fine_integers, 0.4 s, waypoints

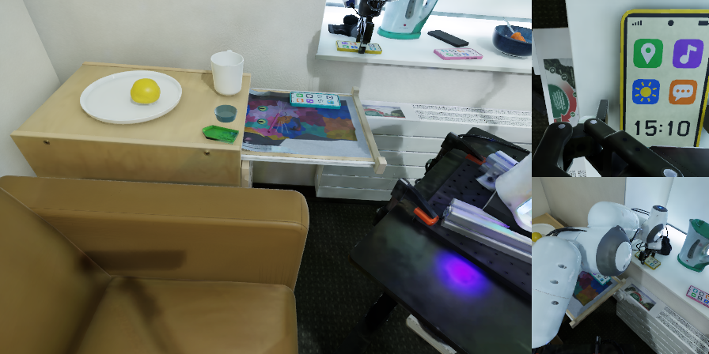R 638 -386 41, -2 2 -100, 64 -77 -4, 89. Camera 99 624 490, 47 -51 -72, -69 -72 6
63814,-38634,4063,-29245,-10565,234,8873

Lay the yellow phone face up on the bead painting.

64040,-38666,4102,-29297,-10508,98,8880
